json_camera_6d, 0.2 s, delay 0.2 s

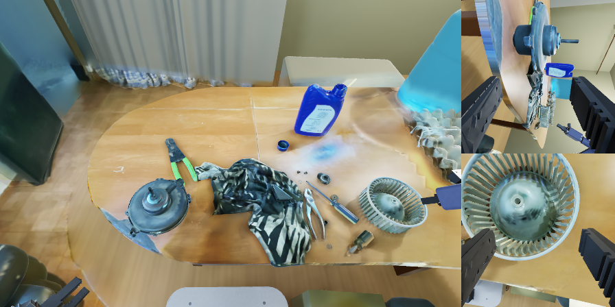R 498 110 526, -11 33 94, 99 -8 14, 53. L -298 266 426, 48 -52 71, 12 -76 -63, 43. Base. Head 0 52. Camera 612, 1 -63 -78
{"right": {"position": [0.498, 0.110, 0.526], "rotation": [-0.117, -0.942, 0.314, 0.988, -0.076, 0.138], "gripper": 0.053}, "left": {"position": [-0.298, 0.266, 0.426], "rotation": [-0.871, -0.388, 0.301, 0.121, -0.763, -0.635], "gripper": 0.043}, "base": [0.000, 0.000, 0.000], "head": [0.000, 0.906]}

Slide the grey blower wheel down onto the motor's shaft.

{"right": {"position": [0.498, 0.110, 0.526], "rotation": [-0.117, -0.943, 0.313, 0.988, -0.077, 0.137], "gripper": 0.052}, "left": {"position": [-0.298, 0.266, 0.426], "rotation": [-0.871, -0.388, 0.301, 0.121, -0.763, -0.635], "gripper": 0.041}, "base": [0.017, 0.000, 0.000], "head": [0.000, 0.904]}
